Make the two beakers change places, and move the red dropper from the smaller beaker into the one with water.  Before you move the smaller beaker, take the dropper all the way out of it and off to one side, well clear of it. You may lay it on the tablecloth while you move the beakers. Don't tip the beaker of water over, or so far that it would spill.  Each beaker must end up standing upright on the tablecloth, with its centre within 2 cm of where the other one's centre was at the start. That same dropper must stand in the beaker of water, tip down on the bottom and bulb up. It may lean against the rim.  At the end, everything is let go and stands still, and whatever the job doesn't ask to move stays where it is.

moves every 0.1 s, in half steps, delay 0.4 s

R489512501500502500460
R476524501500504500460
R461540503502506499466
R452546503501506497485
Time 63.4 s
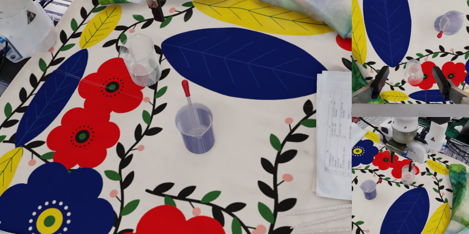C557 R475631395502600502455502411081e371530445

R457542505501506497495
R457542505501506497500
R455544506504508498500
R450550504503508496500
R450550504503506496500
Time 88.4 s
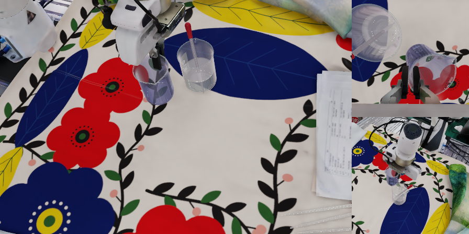C557 R460671393493599487455486412006e384533439

R481508537
R484514533
R484516542
R487510534
R493512517
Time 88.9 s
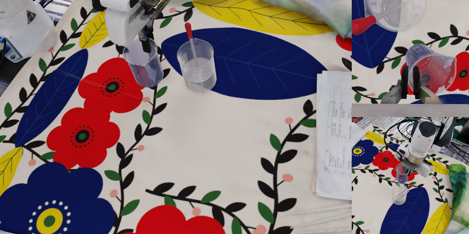C557 R454672405493599487455486412006e378531443

R496518509
R500520504
R499518503
R499514503
R498514501
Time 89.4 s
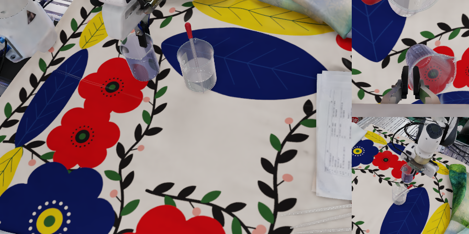C557 R452676413493599487455486412006e377531444

R500514500
R502514499
R502508499500500500527
R502502499500500500527
R499500498500500500518
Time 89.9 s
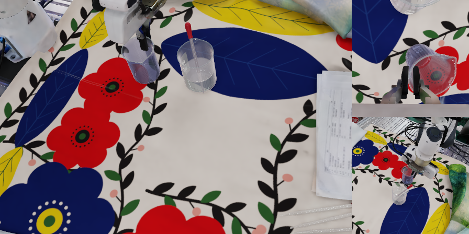C557 R451679413493599487455486412006e381532443

R497500499
hold
hold
hold
hold
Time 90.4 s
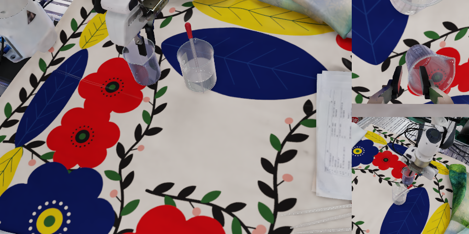C557 R451680413493599487455486412031e380532443

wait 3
R502482504
R503462505
R511434503502500499500
R516422501505500497500
R531446477509500495500
R543474457512500496500
R540498456510500497500
R543502457508500498500
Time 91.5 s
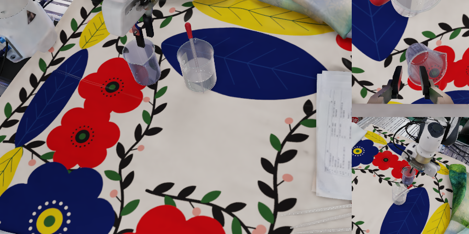C557 R454667413495599490455489412031e376531444

R543500457509500495500
R549502442511500494500
R535506459508500498500
R531504472506500499500
R528500476505500497500
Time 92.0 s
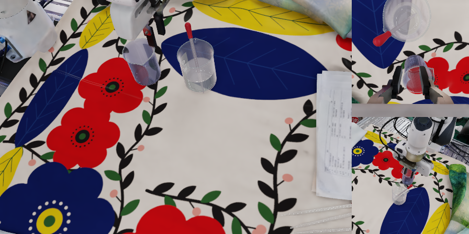C557 R464665403499600497454497411031e378532442

R530502466507500496500
R523504470
R521504480504500498500
R515502485
R510502485
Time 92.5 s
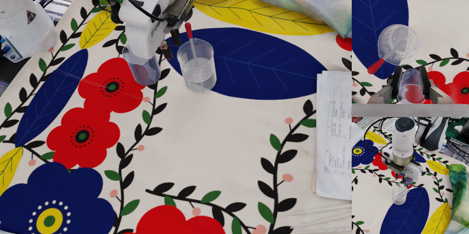C557 R471665394502600504454504411031e386534438

R511502487503500501500
R512502489
R511504487504500498500
R510504485
R509504491
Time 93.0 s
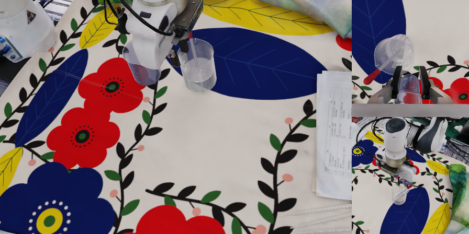C557 R475665390503600506454506411031e389536436

R506504494
R502504499
hold
hold
hold
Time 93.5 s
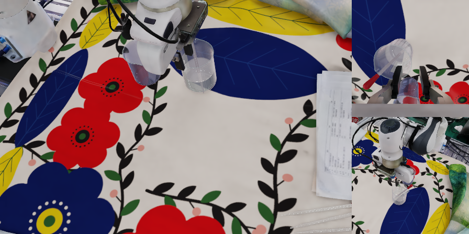C557 R477665388504600507455508411031e391536434

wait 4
R501514502
R501526502
R501542502
R502546504
R502540504
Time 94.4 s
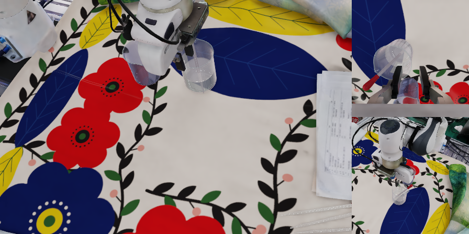C557 R477667388503600507455508411031e393538434

R502530504
R499518503
R498514501
R498508501500500500469
R500502500500500500469
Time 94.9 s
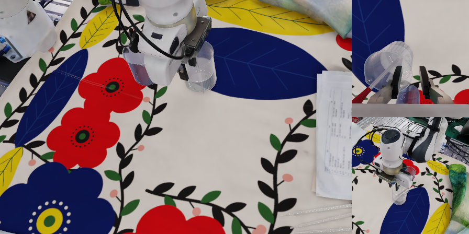C557 R478677389503600507454508411031e398540432

R500498500500500500484
hold
hold
hold
R500478500
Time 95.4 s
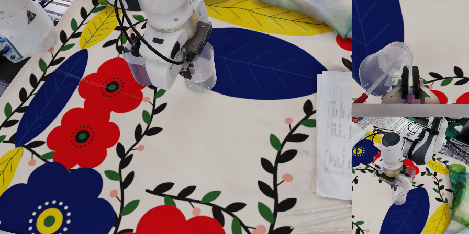C557 R477679389503600507454508411005e398540432

R500460500
R500450500
R498456501
R498480501
R498494501
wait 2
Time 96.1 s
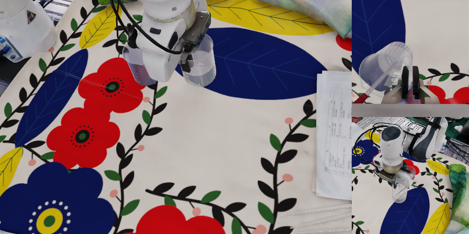C557 R478671389504600507454508411005e395538433

hold
hold
R499496485
R497496470
R496494446
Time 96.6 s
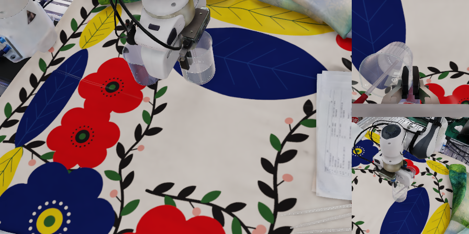C557 R477670389503600507454508411005e394538433

R498496433
R501498450
R500498453
R499500446
R496498425
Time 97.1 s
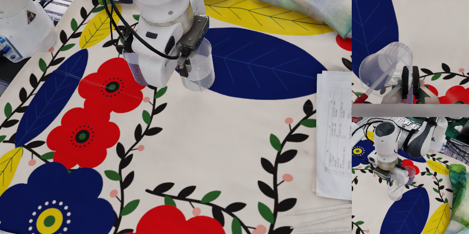C557 R476669377503600506454507411005e395539430

R498500454
R501502463
R502504453
R497506427
R497504452
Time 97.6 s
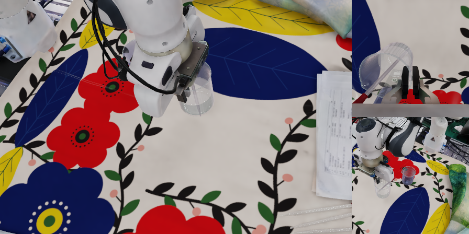C557 R475668364503600506454507411005e398542425

R502510474
R503516480
R498522467
R499518473
R504514491
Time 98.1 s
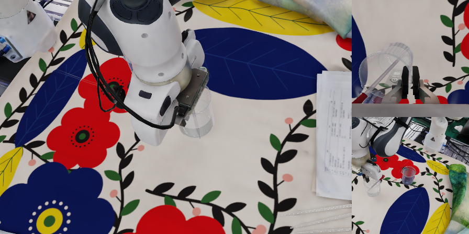C557 R475669353503600507454507411005e401546420

R504516500
R501520497
R501518497
R503510496
R504510498
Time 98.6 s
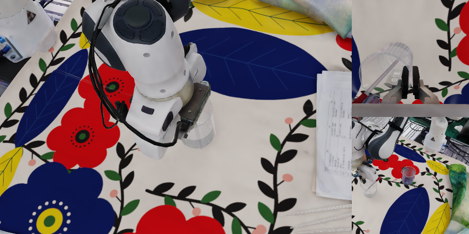C557 R475674348503600507454507411005e404549417

R502514499
R501514502
R503506501502500499528
R503500501502500499528
R500500500502500499519
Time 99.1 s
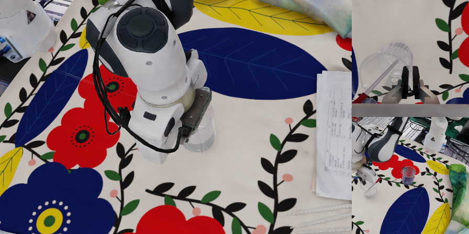C557 R475678347503600507454507411005e405550416

R497504504
R497504504
hold
hold
hold
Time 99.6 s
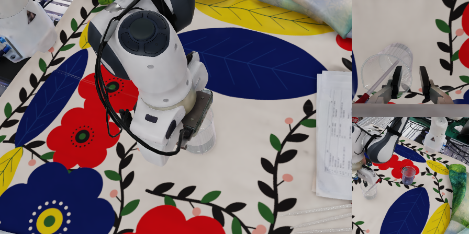C557 R475678347503600507454508411032e405550416

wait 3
R499482498
R499464498
R495428496
R494408494
R494400492501500502540
R494406494501500502540
R494436494499500503534
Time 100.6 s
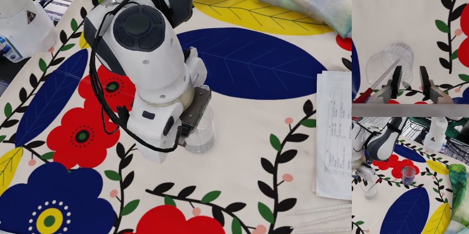C557 R475668347504600507454508411032e402547418

R495458496499500503515
R499486498501500502505
hold
hold
hold
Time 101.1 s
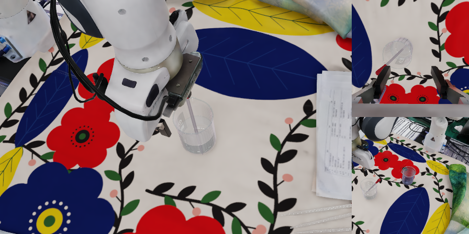C557 R474650346504600507455508411080e396542421

hold
hold
hold
hold
hold
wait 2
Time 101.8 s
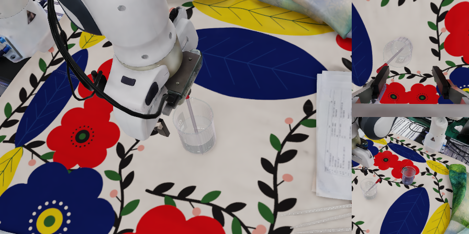C557 R474650345504600508455509411080e396542422

hold
hold
hold
hold
hold
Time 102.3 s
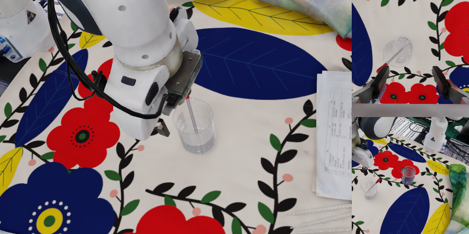C557 R474650345504600508455509411080e396542422

hold
hold
hold
hold
hold
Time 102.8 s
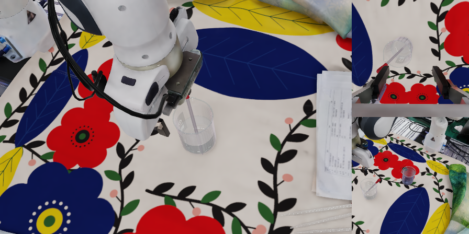C557 R474650345504600508455509411080e396542422

done
